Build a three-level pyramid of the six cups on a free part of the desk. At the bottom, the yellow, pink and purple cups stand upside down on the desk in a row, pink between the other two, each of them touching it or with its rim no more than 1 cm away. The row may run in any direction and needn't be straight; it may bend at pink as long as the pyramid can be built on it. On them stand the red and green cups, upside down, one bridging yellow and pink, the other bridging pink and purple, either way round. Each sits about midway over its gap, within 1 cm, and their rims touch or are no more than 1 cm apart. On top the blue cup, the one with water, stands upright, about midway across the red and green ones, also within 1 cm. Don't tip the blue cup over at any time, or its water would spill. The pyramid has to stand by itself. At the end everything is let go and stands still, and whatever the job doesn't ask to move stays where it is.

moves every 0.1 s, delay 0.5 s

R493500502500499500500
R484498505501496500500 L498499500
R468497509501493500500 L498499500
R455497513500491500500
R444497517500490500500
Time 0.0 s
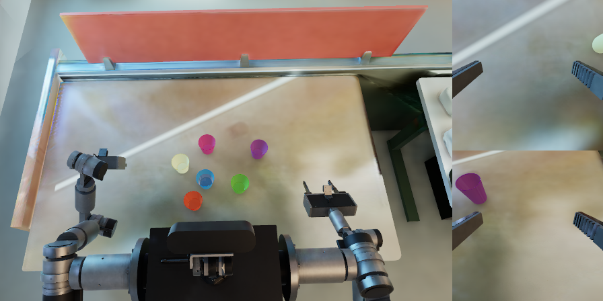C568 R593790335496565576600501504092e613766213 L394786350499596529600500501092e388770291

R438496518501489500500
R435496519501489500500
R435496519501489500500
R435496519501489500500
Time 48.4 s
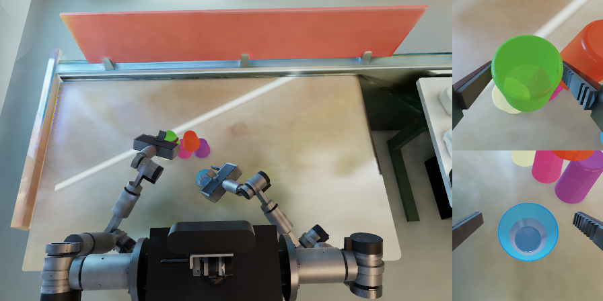C568 R482814349450575544565500576092e573780274 L444804389518575563596500472062e407777281

R497522502 L503507500
R498517501 L502505500
R500511500 L500503500
R500504500501500500477 L500501500501500500514
R500501500501500500477 L500501500501500500510
R500500500500500500485 L500500500500500500505
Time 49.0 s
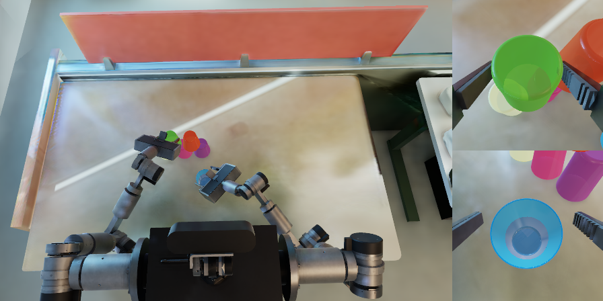C568 R481820351450575544565499576092e573780273 L445805390519574564596500472062e407778280

R500500500500500500490
R500500500500500500490
R500500500500500500490
R500490500 L500492500
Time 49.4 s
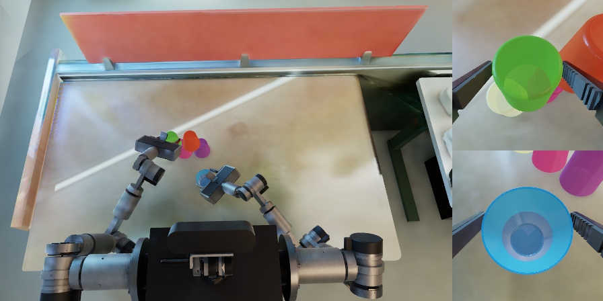C568 R481824351450574544565499576081e574780273 L445807390519574565596500472070e407778280

R500480500 L500484500
R497461504 L495469499
R494445509 L490457497
R487439519500501501490 L480455494
R483441527 L470458491
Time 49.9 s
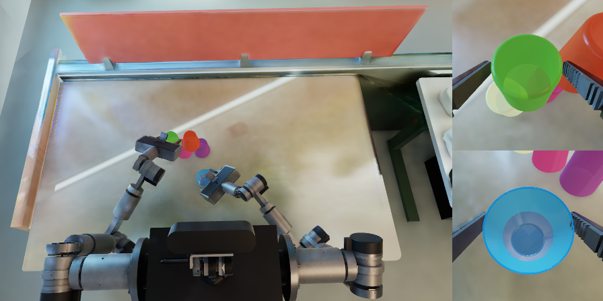C568 R481824350450575544565499576079e573780273 L445806389519574565596500472073e407778280

R477444534501502500490 L461468488
R474448539 L456476486
R471454543500501501490 L451485484
R470457546500502501490 L449491483
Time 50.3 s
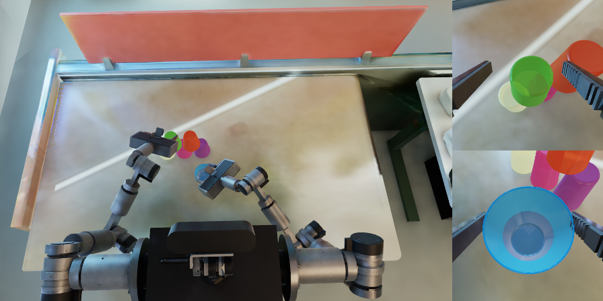C568 R480807353451575544565499576079e568777279 L442793388519574564596499472073e406776285

R470466544 L455497485
R471473543501501500490 L462500487
R479487533 L476501492
R484496523501501500490e486474507 L487501496
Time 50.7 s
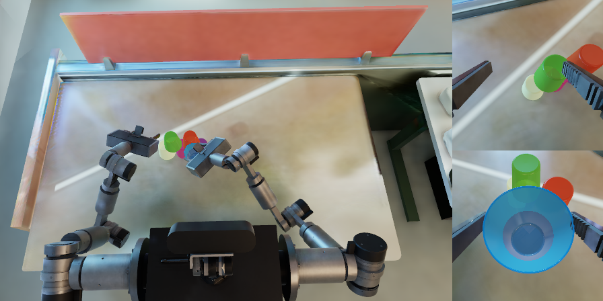C568 R470785368452575545567499574079e555763296 L425780382519574565596499472073e398774287

R491509511e490490498 L495500498
R496515503
R499512501
R500508500
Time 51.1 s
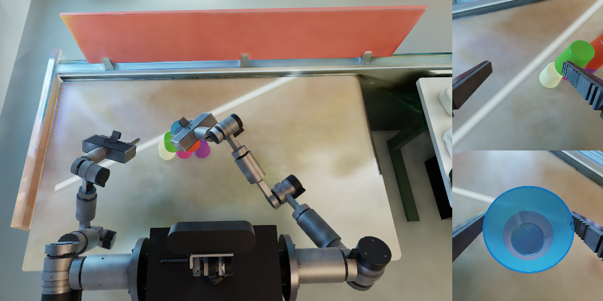C568 R458773386452575546569499572079e545745309 L408778376519574565596500472073e387774282

R500504500
hold
hold
hold
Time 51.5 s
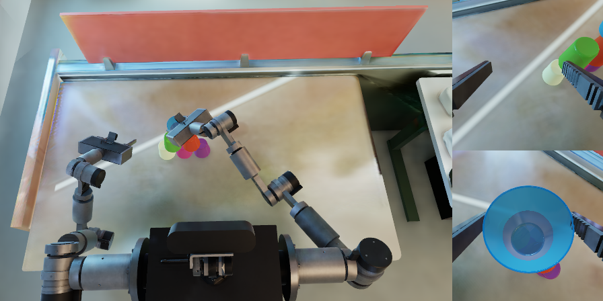C568 R454777390453575547570499572079e542740310 L406778375519574565596500472073e385774281

R500502500
R500504500
R500507500500500501490
R501508500
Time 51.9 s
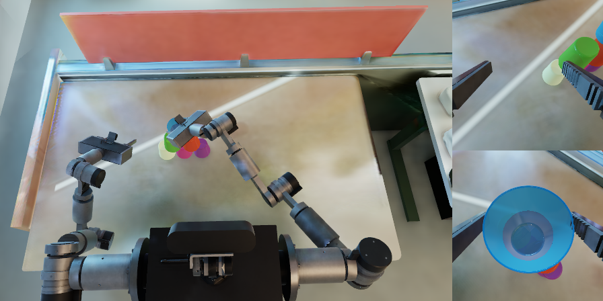C568 R454779390453575547570499572079e542740309 L406778375519574565596500472073e385774281

R501506500
R500504500
R500502500500500500514
R500500500500500500514
R500500500500500500509
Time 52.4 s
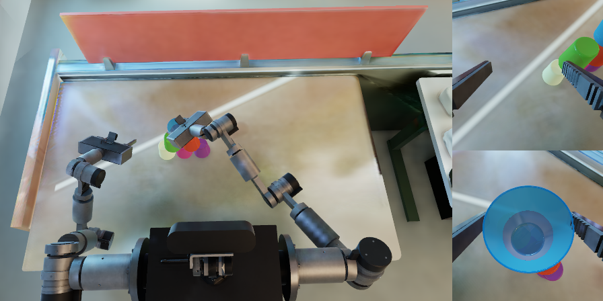C568 R454781390452574547570499572079e542741309 L406778375519574565596500472073e385774281

hold
hold
hold
R500491500
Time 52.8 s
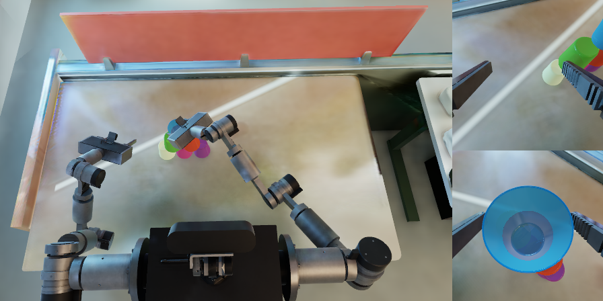C568 R454782390452574547570500572087e542742308 L406778375519574565596500472073e385774281

R500481500
R504467495
R509457490e496496498
R518468480e499511491
R525482472
R521495476 Le506501500
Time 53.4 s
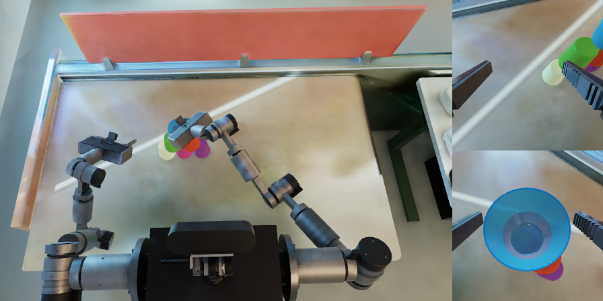C568 R455780390452574547570499572092e542742308 L406778375519574565596500472073e385774281

R514499485 Le506501501
R507502493
R502501498
hold
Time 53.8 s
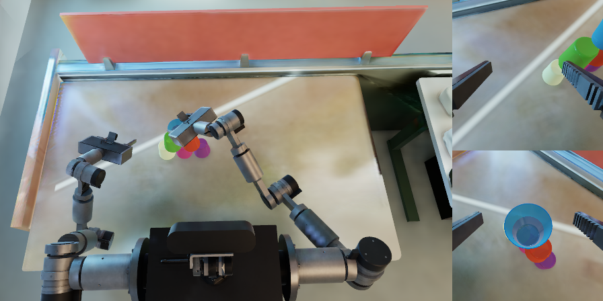C568 R460764384452574547569500572092e542743307 L406778375519574565596500472073e385775281

hold
hold
hold
hold
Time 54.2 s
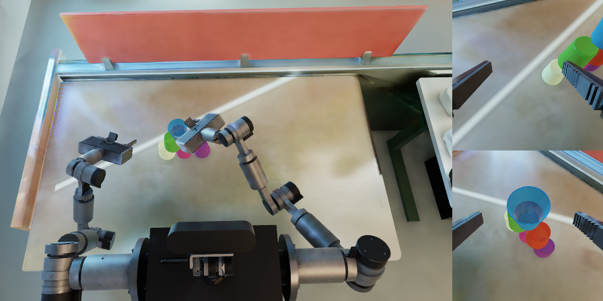C568 R465764379452574547570500572092e544748304 L406778375520574565596500471073e386775281

hold
hold
hold
hold
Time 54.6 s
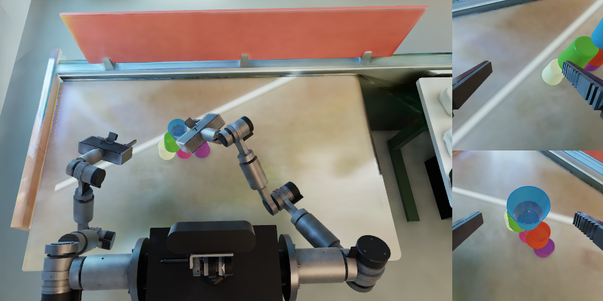C568 R465764379452574547570500572092e544748304 L406778375519574565596500472073e386775281

hold
hold
hold
hold
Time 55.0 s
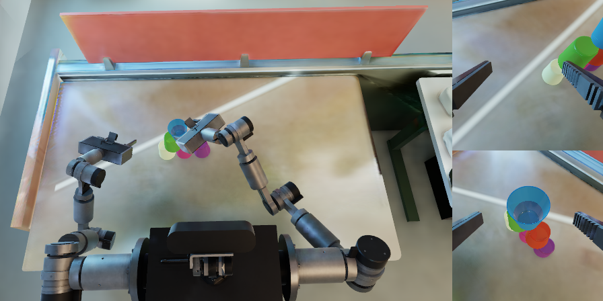C568 R465764379452574547570500572092e544748304 L406778375519574565596500472073e386775281

done
